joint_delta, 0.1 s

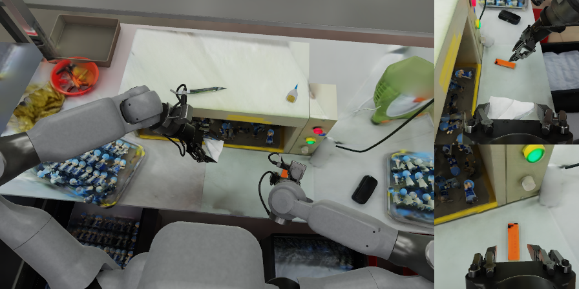R joints 64 21 -106 138 147 2 71, 391 -261 74, 48 -14 -86, -29 -96 -1, 50. L joints 105 52 -78 -106 -88 22 43, 410 -23 222, -2 -62 -78, -100 3 0, 72. Camera 51 -46 1124, 39 2 -92, 9 -100 1

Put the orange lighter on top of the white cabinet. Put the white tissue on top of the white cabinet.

R491511499503498523506501 L489496501514504504518487
